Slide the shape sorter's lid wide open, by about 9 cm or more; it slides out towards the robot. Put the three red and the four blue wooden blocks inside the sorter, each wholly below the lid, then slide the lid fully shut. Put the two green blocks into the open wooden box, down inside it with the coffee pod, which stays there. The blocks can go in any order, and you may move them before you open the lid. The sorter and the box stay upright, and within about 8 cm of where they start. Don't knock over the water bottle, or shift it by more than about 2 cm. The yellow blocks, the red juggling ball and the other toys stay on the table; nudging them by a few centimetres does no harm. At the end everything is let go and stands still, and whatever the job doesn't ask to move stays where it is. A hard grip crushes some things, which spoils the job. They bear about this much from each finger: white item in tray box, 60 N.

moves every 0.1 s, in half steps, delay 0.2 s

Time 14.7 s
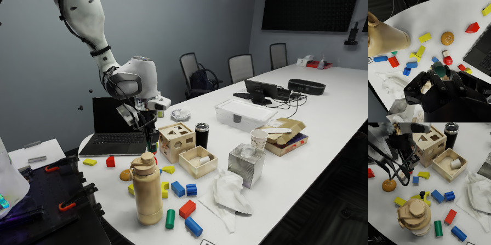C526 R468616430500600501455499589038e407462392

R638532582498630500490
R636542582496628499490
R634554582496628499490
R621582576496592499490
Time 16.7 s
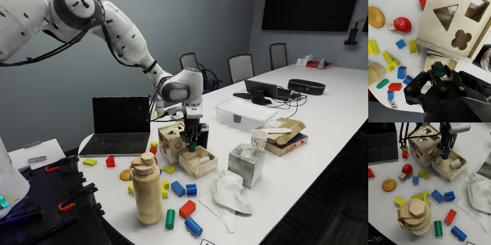C526 R508631452499600499564501577038e422497413

R496494497
R496496497
R496496497
R496496497
R496496497
R496496497
R496496497
R496496497
R496498497
R496498497
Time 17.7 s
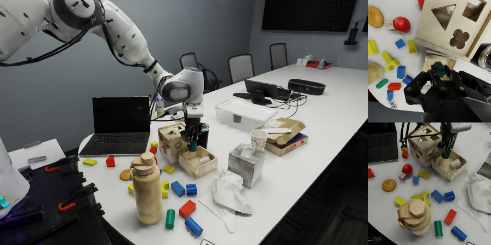C526 R509630452499600500564501577038e422496412

hold
hold
hold
hold
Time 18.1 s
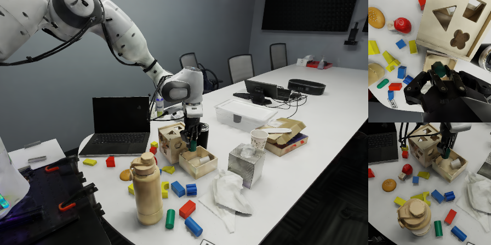C526 R508630451499600500564501577038e422496412

hold
R507512509500496498490
R512524518
R510536516
R512546512
R517554508
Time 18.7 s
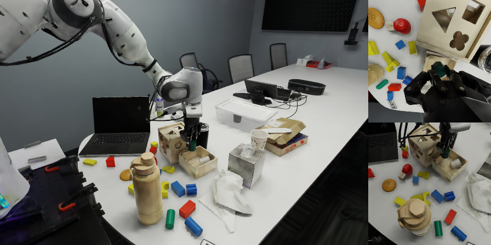C526 R508630452499600501564500577038e422496412

R519558507
R522558505
R521558507
R521556507
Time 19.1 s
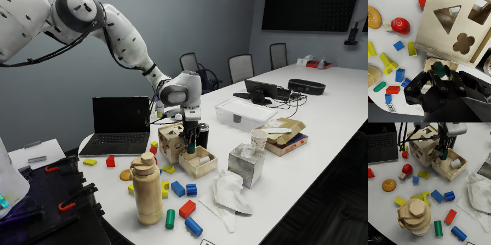C526 R507635453500600500563500578038e422499413

R521556509
R521556509
R521556509
R521556509
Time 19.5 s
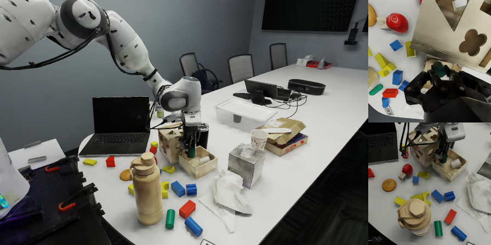C526 R507641453500600500563500578038e424503414

R519554509
R515544506
R510534503
R506524501
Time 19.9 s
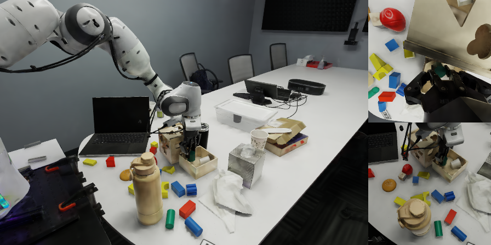C526 R507646453500600500563500578038e425506414

R504520501
R504518501
R504518499
R506518499
